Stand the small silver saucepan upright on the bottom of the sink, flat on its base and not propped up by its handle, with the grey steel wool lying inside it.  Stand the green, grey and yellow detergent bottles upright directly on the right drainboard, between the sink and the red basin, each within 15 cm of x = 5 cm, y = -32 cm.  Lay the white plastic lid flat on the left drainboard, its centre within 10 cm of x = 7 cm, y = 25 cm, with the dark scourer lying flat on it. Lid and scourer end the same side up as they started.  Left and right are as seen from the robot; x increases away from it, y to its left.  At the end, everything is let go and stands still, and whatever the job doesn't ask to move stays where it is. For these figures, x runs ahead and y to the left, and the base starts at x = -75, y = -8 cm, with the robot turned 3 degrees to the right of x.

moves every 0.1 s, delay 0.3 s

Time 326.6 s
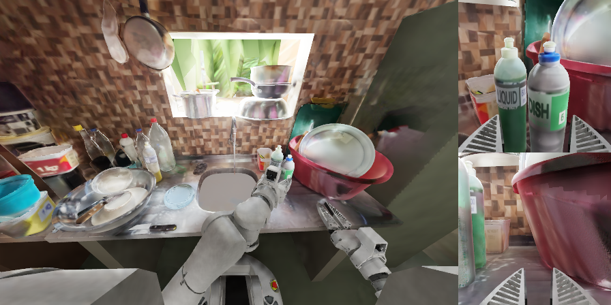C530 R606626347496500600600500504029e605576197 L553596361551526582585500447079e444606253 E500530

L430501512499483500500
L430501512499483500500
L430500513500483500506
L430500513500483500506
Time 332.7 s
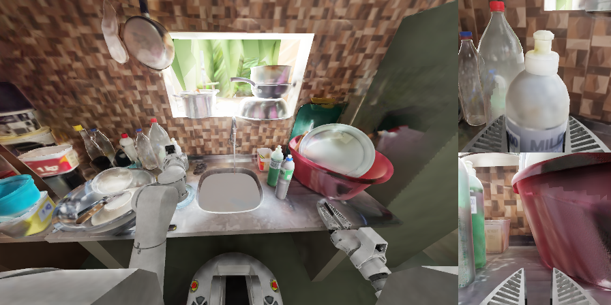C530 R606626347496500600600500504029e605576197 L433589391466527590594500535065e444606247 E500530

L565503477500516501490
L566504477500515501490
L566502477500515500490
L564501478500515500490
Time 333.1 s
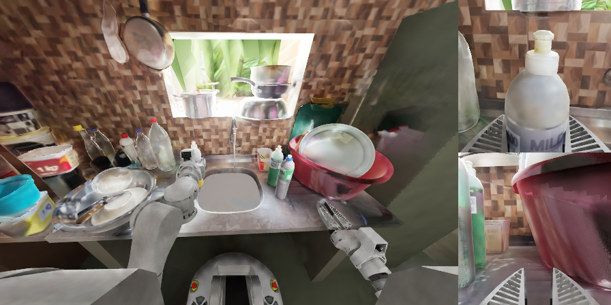C530 R606626347496500600600500504029e605576197 L461589383487527595599500513065e441606238 E500530

L564500478500515500490
L565500478500515500490
L565499479500515500490
L565499480501516501490
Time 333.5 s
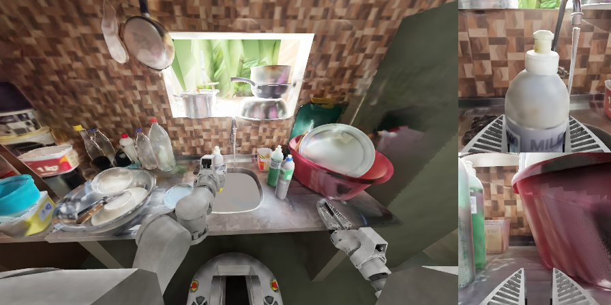C530 R606626347496500600600500504029e605576197 L489591374509528596600500491065e438605236 E500530

L566500479501516501490
L566500479500515500490
L566500480500515500490
L566499480500515500490
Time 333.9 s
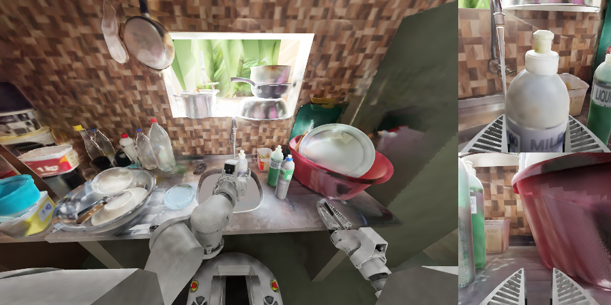C530 R606626347496500600600500504029e605576197 L516590364530527591595500469065e437605240 E500530

L566499480500516500490
L567499480501516500490
L565504484501514500490
L564508487501513499490
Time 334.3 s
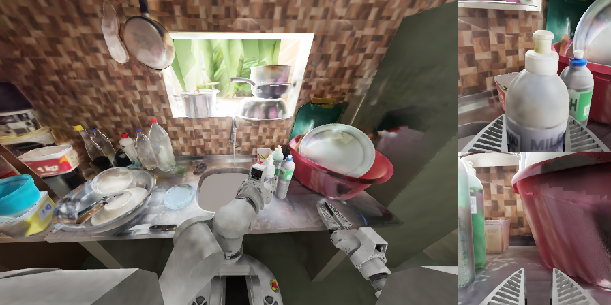C530 R606626347496500600600500504029e605576197 L544591355549528582586500449065e441606249 E500530

L541515495501507499490
L518521503
L505514503500500500515
L502505500500500500515
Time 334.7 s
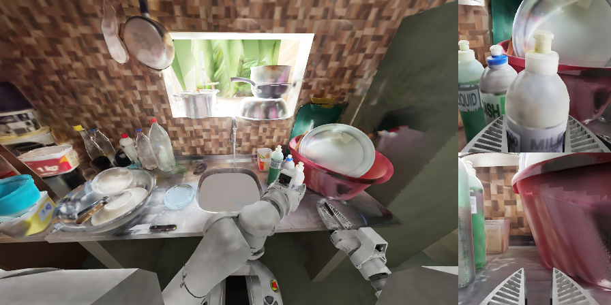C530 R606626347496500600600500504029e605576197 L569595349564528572575500433065e446605258 E500530

L501499499500500500514
hold
hold
hold
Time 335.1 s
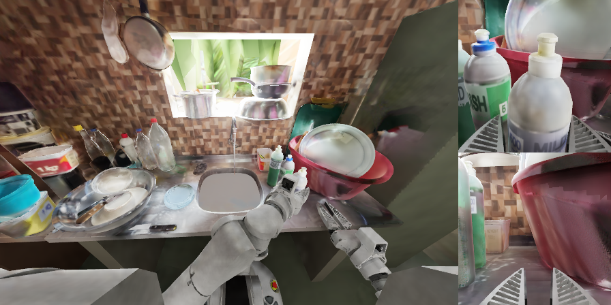C530 R606626347496500600600500504029e605576197 L572599350565527571574500433076e446605259 E500530

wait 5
L492500492
L485499484
L466501476
L450501472499498501500
L443509496497495502505
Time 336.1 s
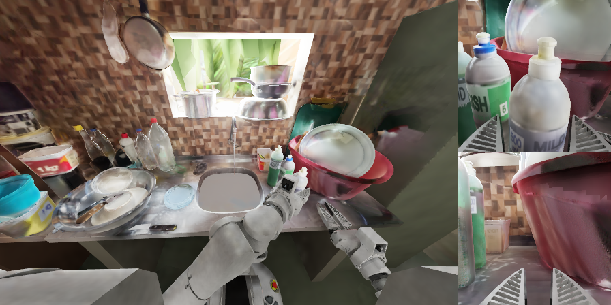C530 R606626347496500600600500504029e605576197 L570598348565527571574500433078e444605256 E500530

L442515521496492502505
L444515532496491502506
L447514532496492501500
L448513534496492501506
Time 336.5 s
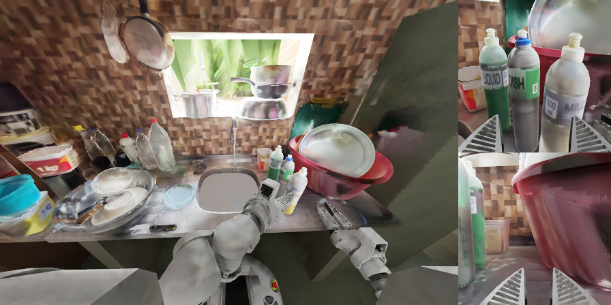C530 R606626347496500600600500504029e605576197 L550599345560529575578500438081e431604246 E500530

L448513535496492502500
L448514536495491502505
L448513536496491501500
L448510538497492501506
